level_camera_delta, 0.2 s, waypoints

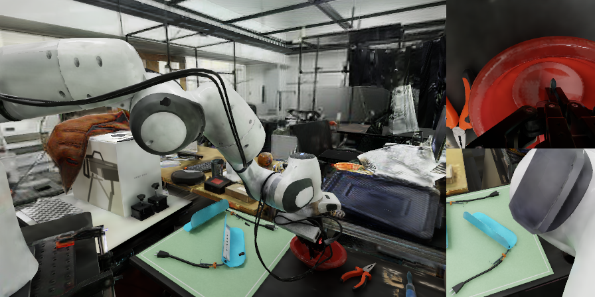R 282 514 670, 19 98 8, -62 5 78, 6. Camera 552, 0 23 97, 100 2 0

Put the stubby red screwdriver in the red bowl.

R500502500500500500494
